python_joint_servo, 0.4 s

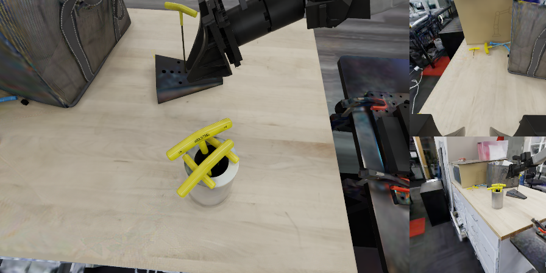R joints -11 105 74 7 -24 1, 523 -30 232, 90 24 -37, 18 -97 -18, 34. Camera 483 277 574, 3 -46 -89, -100 -7 1
arm.servo_j([-0.188, 1.829, 1.284, 0.127, -0.411, 0.016])
arm.gripper.move(0.034)

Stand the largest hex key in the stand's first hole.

arm.servo_j([-0.082, 1.831, 1.153, 0.323, -0.670, 0.063])
arm.gripper.move(0.036)
